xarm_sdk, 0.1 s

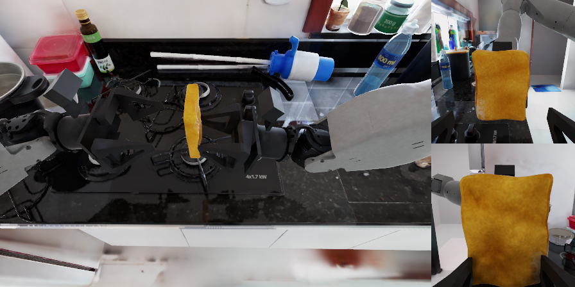R 386 84 206, 0 98 21, 100 0 0, 60. L 386 162 229, 0 -99 14, -100 0 1, 89. Base. Head 0 54. Camera 160 59 491, 59 0 -81, 0 -100 0
right.set_servo_cartesian([386.0, 83.6, 206.0, 1.1, -78.1, -90.9])
right.set_gripper_position(571)
left.set_servo_cartesian([385.9, 162.3, 229.2, 2.2, -82.0, 87.9])
left.set_gripper_position(843)
base.move(0.0, 0.0, 0.0)
head.move(0.0, 54.3)

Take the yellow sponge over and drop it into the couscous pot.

right.set_servo_cartesian([385.5, 83.6, 205.8, 1.3, -78.1, -91.0])
right.set_gripper_position(186)
left.set_servo_cartesian([389.3, 160.0, 230.7, 4.3, -81.9, 86.5])
left.set_gripper_position(848)
